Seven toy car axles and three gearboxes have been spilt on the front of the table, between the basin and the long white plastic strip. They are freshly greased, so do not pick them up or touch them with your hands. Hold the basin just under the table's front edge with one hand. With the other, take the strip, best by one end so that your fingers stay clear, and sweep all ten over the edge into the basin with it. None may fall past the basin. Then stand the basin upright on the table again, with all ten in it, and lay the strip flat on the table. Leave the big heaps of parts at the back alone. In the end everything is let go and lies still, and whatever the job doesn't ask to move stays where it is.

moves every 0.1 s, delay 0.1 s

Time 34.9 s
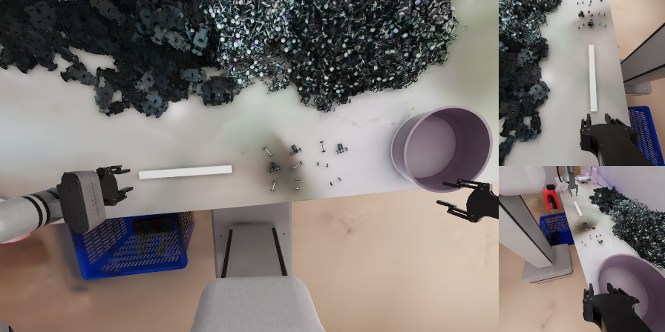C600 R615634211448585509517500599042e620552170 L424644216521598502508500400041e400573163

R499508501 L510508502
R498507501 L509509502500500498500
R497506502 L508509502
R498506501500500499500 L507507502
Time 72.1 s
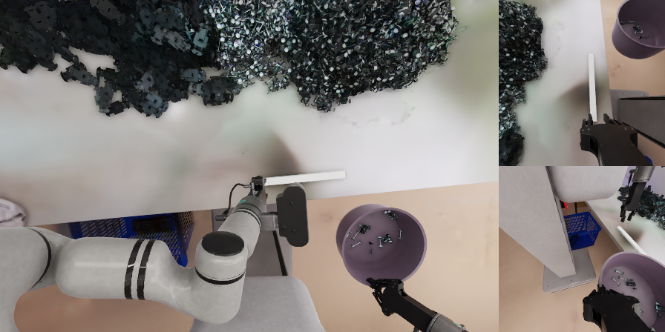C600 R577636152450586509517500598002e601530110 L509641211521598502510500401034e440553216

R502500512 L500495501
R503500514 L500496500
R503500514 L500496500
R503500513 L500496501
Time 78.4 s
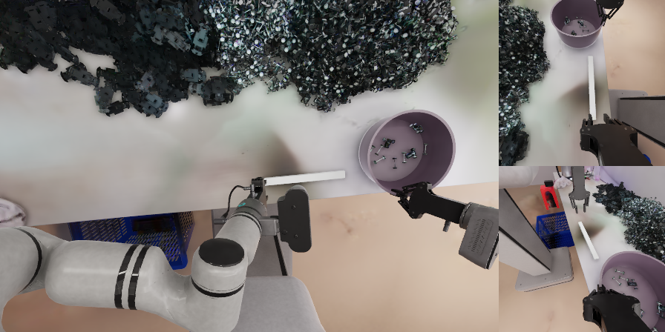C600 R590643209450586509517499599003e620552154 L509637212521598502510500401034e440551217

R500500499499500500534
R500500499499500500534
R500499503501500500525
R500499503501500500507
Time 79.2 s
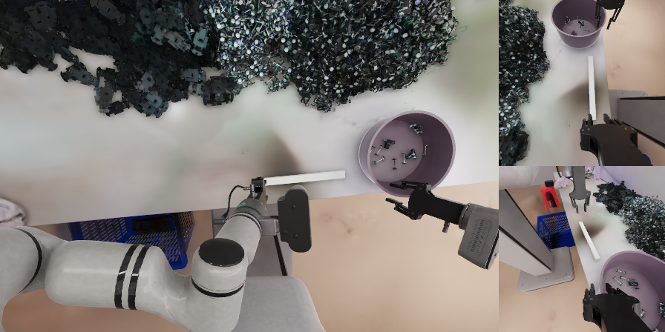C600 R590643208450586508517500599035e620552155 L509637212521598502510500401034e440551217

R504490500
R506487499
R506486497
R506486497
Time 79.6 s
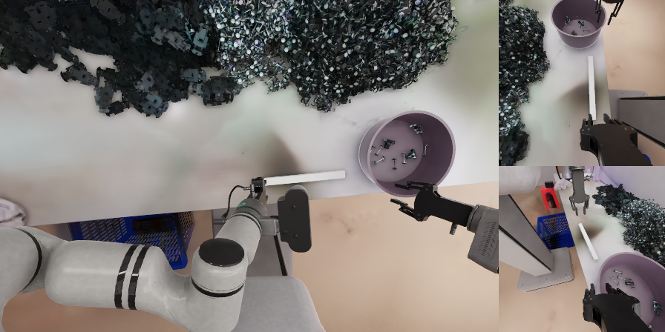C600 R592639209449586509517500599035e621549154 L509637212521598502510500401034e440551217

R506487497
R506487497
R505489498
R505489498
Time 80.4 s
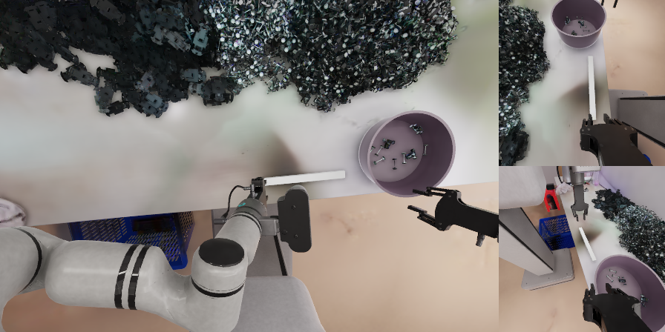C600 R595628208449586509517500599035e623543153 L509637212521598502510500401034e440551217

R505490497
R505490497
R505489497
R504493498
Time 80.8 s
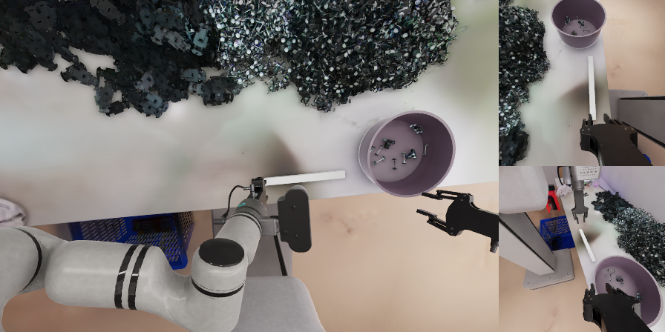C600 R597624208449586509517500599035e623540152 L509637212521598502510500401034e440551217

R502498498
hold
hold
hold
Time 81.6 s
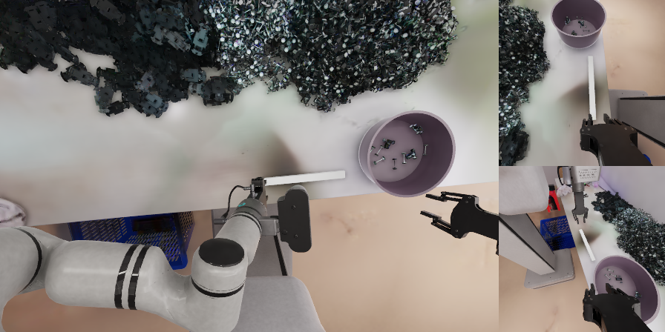C600 R598622207450586509517500598035e624539152 L509637212521598502510500401034e440551217

hold
hold
hold
hold
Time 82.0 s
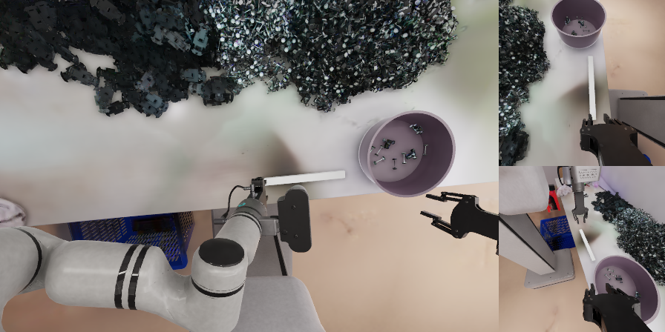C600 R598622207450586509517500598035e624539152 L509637212521598502510500401034e440551217

hold
hold
hold
hold
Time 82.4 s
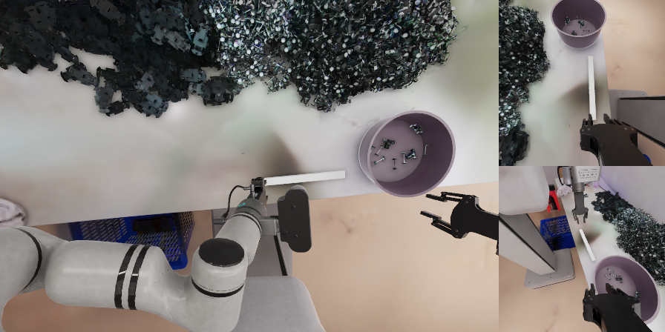C600 R598622207450586509517500598035e624539152 L509637212521598502510500401034e440551217

done
